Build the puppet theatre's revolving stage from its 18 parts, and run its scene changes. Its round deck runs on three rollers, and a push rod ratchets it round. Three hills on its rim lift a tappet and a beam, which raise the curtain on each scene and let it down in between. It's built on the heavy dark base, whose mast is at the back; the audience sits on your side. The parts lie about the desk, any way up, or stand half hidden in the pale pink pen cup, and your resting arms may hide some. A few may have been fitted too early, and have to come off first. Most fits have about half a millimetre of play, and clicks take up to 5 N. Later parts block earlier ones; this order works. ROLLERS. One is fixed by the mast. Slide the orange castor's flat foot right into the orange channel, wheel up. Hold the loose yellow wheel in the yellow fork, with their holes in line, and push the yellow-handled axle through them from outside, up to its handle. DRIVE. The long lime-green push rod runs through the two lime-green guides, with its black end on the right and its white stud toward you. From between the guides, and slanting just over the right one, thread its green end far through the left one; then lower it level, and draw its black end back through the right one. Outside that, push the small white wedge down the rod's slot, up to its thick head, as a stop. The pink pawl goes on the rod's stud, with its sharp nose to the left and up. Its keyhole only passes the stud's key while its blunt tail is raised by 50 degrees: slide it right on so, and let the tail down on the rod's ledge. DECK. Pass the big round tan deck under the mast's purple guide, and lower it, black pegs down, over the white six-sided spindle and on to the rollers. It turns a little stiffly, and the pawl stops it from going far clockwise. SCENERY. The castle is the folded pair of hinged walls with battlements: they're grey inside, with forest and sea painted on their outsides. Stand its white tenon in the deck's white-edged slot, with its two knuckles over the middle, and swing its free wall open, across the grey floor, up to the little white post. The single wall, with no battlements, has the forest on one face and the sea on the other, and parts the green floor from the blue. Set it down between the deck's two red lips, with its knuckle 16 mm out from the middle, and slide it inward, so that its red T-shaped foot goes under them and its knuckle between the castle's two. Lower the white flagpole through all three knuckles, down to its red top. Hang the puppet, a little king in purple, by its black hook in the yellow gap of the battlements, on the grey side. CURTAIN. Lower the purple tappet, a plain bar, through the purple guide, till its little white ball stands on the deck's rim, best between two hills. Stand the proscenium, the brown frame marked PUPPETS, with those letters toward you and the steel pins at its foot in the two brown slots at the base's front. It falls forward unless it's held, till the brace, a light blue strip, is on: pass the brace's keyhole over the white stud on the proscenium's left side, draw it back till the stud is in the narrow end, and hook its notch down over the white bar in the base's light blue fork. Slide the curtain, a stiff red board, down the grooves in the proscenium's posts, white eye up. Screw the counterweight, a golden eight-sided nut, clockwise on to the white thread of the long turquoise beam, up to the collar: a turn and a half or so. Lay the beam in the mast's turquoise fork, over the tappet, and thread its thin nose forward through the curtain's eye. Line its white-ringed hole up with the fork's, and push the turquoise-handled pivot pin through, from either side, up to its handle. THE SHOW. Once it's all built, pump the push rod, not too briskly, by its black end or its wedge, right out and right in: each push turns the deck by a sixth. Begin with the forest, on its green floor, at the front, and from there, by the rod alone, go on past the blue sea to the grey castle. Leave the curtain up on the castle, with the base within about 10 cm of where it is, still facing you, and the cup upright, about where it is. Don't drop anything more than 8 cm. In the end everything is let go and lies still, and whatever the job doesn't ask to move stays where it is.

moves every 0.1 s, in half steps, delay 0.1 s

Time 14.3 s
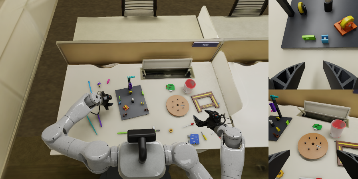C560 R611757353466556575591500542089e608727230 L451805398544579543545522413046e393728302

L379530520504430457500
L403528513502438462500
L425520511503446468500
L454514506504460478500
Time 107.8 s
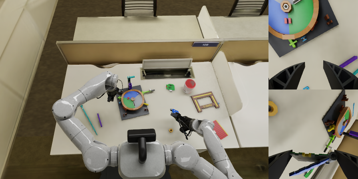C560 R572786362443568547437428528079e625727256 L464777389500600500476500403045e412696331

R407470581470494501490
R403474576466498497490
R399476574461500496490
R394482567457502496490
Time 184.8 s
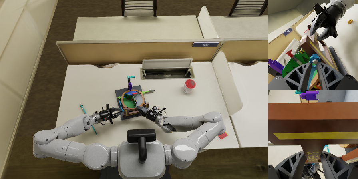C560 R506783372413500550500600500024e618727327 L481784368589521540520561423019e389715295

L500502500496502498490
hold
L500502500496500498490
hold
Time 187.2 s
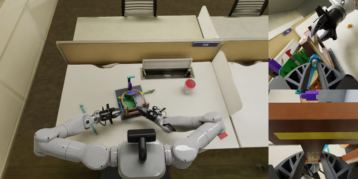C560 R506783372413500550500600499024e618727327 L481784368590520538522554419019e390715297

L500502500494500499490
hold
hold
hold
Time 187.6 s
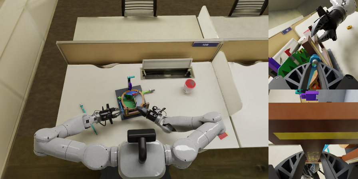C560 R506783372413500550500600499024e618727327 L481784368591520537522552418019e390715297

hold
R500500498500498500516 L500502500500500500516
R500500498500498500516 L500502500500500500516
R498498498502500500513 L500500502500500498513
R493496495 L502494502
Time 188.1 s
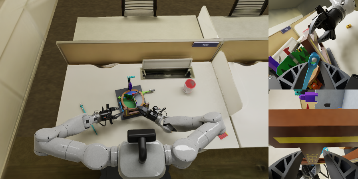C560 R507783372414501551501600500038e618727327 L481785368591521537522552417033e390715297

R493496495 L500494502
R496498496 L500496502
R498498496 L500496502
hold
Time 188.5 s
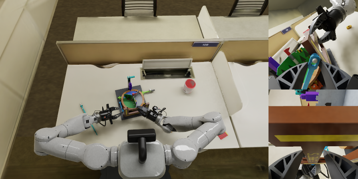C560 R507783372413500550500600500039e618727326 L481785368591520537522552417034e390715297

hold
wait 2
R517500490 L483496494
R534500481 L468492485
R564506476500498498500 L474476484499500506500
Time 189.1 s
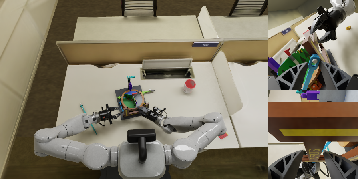C560 R509783369413500550500600500039e620726323 L479784367591520536522552417034e389714294

R584508476502496498500 L492460485497502508500
R611518481505496493500 L541432492499508512500
R627524484509496491500 L578422496498512520500
R636526489509496487500 L604416498500522524500
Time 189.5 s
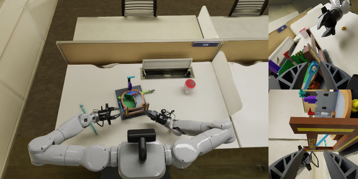C560 R529785363410500544502600505039e628722311 L485775364589532531512549414034e388712289

R636526489508494483500 L608428500503526528500
R636524491510492479511 L619448503503532536500e530460620
R636524491508492475511 L623464502506538542500e554454645
R636522495507492471513 L629480502504536546500
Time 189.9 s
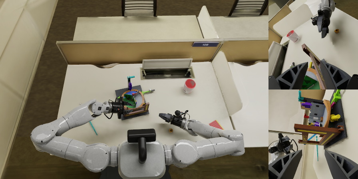C560 R555790359407510536515598511049e632719296 L507764366583554514482549415034e396704307

R636522497509492469508 L625492506505530552500
R637520499509492465513 L611484505505520548500
R634520497506490461509 L597480505502510542500e624450595
R635516499506490457513 L570482501501504530500e594472561
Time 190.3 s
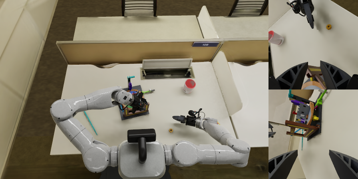C560 R582795356410532528538591518064e634718285 L528762368560580506456539419034e415692332

R635516499504490455509 L554486497498502518500
R633514501504488453514 L522496498497500510500
R633516499503486449510 L508496501
R631512499503486447512
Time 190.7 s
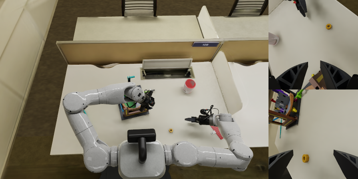C560 R609800354424562519565572526081e634718281 L535760368554584504453534419034e426688338

R630512495501484446508
R628510496499484444500
R626512494496484442500
R624510492496482442500
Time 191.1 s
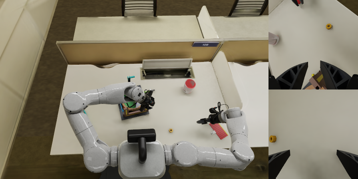C560 R636804352455589509585540535088e634717281 L535760368553584504453534419034e427688338

R624510490496482442500
R609508489495484450500
R591508489494486456500
R567506491495490468500
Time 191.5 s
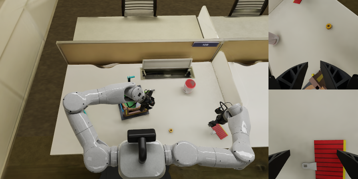C560 R660806349491600501589508545088e634717282 L535760368553585504453534419034e427688338

R544504494498494478500
R524502498499498488500
R506500497
hold
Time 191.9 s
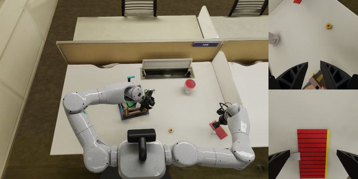C560 R666806348500600500588500547088e634717282 L535760368553585504453534419034e427688338

hold
R502516500
R502534500
R502542496
R502540496
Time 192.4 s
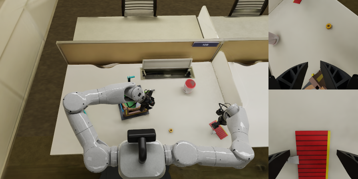C560 R665812348500600500588500547088e634717284 L535760368553585504453534419034e427688338

R502532496
R502524498
R502512500
R502504500
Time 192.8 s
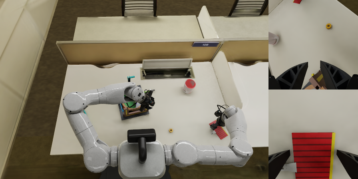C560 R665816348500600500588500547088e634717286 L535760368553585504453534419034e427688338

R504502500500500500460
R502502500500500500460
R502500500500500500460
R500500498500500500460
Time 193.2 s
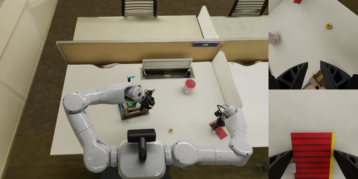C560 R666816348500600500588500547076e634717286 L535760368553585504453534419034e427688338

R500500498500500500460
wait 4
R500480500 L500498498
R498460500
R457454514512508519490
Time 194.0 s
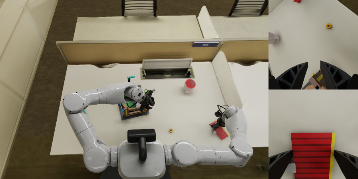C560 R666813347501600499588500547076e634717283 L535760368553585504453534418034e427688338

R420456522519516534490
R396460524518520542490
R380464528517518547490
R376466528514516545490
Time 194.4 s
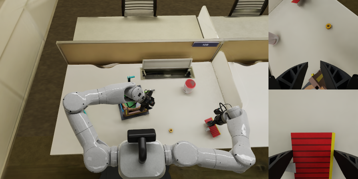C560 R645805352472595513590521537076e633718277 L535760367553585504453534418034e427688338

R378468526512514541490
R378468528510514539490
R376470528506512540490
R376470528504512538490
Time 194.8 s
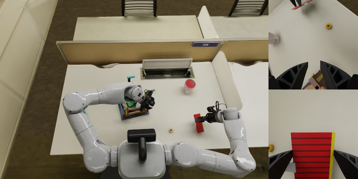C560 R619798358447581524584546529076e633719272 L535760367553585504453534419034e426688338

R376470528503514534490
R374468528503514534490
R372468526501514534490
R374468526501516530490
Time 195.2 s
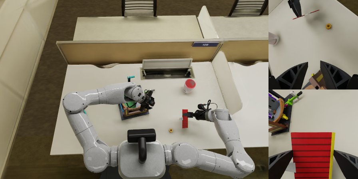C560 R594792364432566533573565521076e632721271 L535760367553585504453534418034e426688338

R374466524501518528490
R374462524503522528490e500496500
R372460524503524528490e502494504
R385466517502522522490
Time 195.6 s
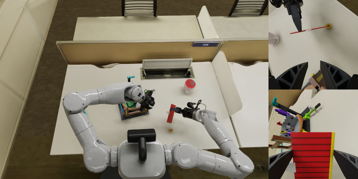C560 R568785371427550547561579510076e632722271 L535760367553585504453534418034e426688338

R397468514504522518490
R423474509503516514490
R442482504503510510490
R472490503502506504460
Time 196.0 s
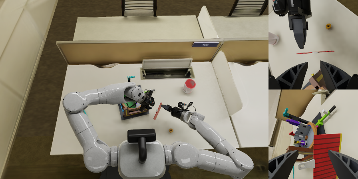C560 R553780374430542558554584504039e632722272 L535760367553585504453534418034e426688338

R488496497500500502460
R500498502500500500473
R500500500500500500492
hold
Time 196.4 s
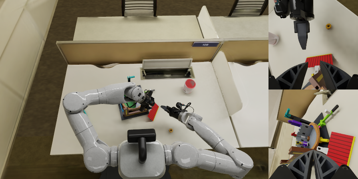C560 R551780373430542558554584504000e633722273 L535760367553585504453534418034e426688338

hold
hold
hold
R500500500500500500540 L499510492494494503500
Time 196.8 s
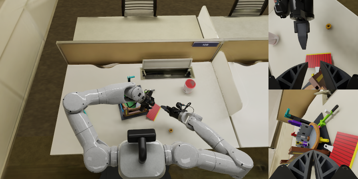C560 R551780373430542558554584504000e633722273 L535760367553585504453534418034e427689339

R500500500500500500540 L496520484488490505500
R498514504489502491538 L497536468479484508500
R497530510478504482518 L496548460471476513500
R490540517467502475522 L498552456469476513500
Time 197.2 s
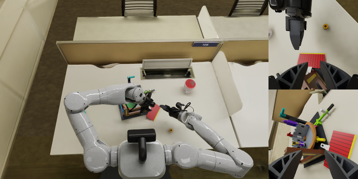C560 R552784374434551555559581495048e633720279 L533766362547588498463518409034e428690340

R490552521459504468517 L498550458471478513500
R490556525458504464525 L499538470479482508500
R488558525458504464518 L500528478486488505500
R488558525458504464517 L501516488492494503500
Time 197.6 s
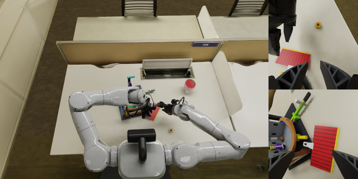C560 R550796377453580536575558469080e630714301 L533774356542590490475501403034e431694342

R488556525458504464509 L501506494
R490544521467502471500
R492532519478502480500 Le508482497
R497518512489502489500e477510534 Le508482497
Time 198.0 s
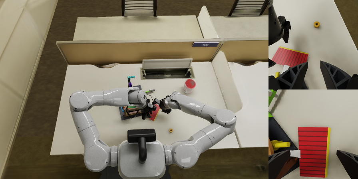C560 R549806381472595515583532455088e621708323 L533774354542590488476499403034e431695343

R499506506e495514509 L499502506
hold
hold
hold
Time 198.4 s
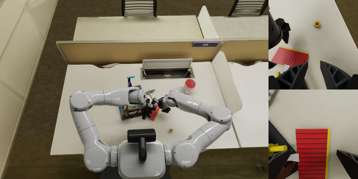C560 R548806381473595514584530455088e619709327 L533775355541590489476500403034e432693343

hold
hold
hold
hold
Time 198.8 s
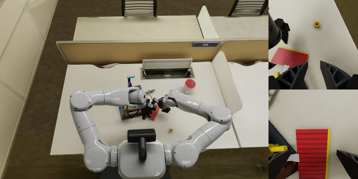C560 R548806382473595514584530454088e619709327 L533775355542590489476500403034e432693343

hold
R498512504
R495524507
R491528507
R492528505e497528506
R494524503e500532502
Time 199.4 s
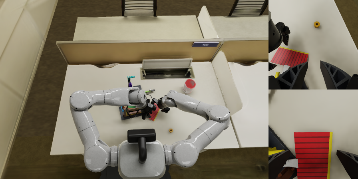C560 R547812383474595514584530455088e617711329 L533775355542590489476500403034e432693343

R494518501
R496508500
R496504500
R498504498502500500494
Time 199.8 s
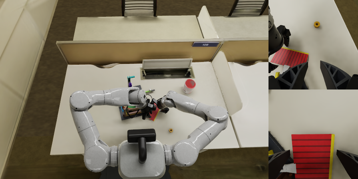C560 R547813384473595514584530454088e617714329 L533775355542590489476500403034e432693343

R498504498500500500494
R497504494498500500487
R497502494500500500487
R498502496500500500487
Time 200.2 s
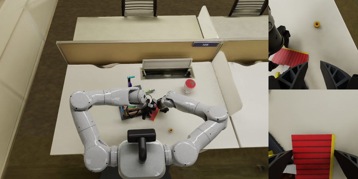C560 R547814384474595515584530454076e617714329 L533775355542590489476500403034e432693343

R498500498500498500487
R500502498500500500487
R500502498500500500487
R504506496498500500487
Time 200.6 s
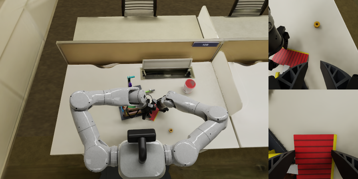C560 R546813384473595516583531455065e617714329 L533775355542590489476500403034e432693343

R506506495498500498487
R507508493498500498487
R509510493498500498487
R509510493498502496487
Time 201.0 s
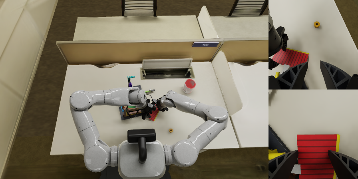C560 R545812384472595516583532455055e617714330 L533775355542590489476500403034e432693343

R511510493498502496487
R511512491498500496487
R511512491496500496487
R513512491496500496487
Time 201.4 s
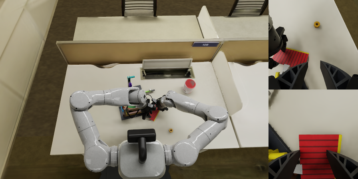C560 R545812385471594516583533455048e617714330 L533775355542590489476500403034e432693343

R513514491498502496487
R513514489498502496487
R515514489496502496487
R515514489496500496487
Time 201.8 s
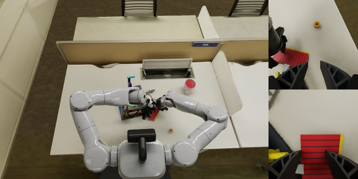C560 R545812385471594516583533455043e617714330 L533775355542590489476500403034e432693343

R515516489495500494487
R515516489495502494487
R515516489495502494487
R515516489496502496494
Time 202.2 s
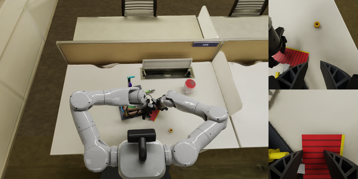C560 R544812385471594516583533455039e617714330 L533775355542590489476500403034e432693343

R517516488496502496494
R517516488497502494494
R515516489497500494504
R515514489
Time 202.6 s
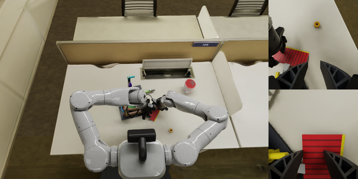C560 R545812384472595516583532455037e617714329 L533775355542590489476500403034e432693343

R511512491496500496504
R507510493498502498504
R505508493
R506508495498500498504
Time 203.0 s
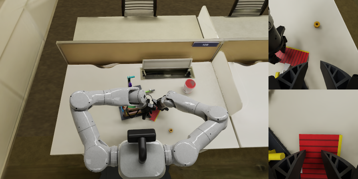C560 R546813384473595515584531455028e617714329 L533775355542590489476500403034e432693343

R504508496498500500504
R502508496498500500504
R502506496500500500504
R502506496500500500504
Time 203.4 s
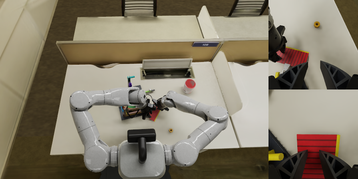C560 R547813384473595515584531455021e617714329 L533775355542590489476500403034e432693343

R500506496500502500504
R500506496498502500504
R500506496498500500504
R500506496498500500504
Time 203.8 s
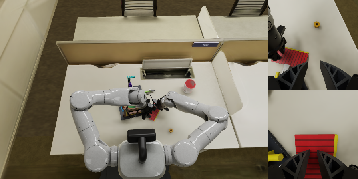C560 R547813384473595515583531454014e617714329 L533775355542590489476500403034e432693343

R500504496500500498504
R500504496500500498504
R498504496500500500504
R498504496500498500504
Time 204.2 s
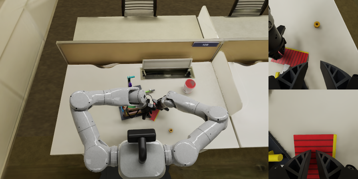C560 R547813384473595515583531454008e617714329 L533775355542590489476500403034e432693343

R498504496500498500504
R500504496498500500504
R499504494498500500504
R499504494498500500504
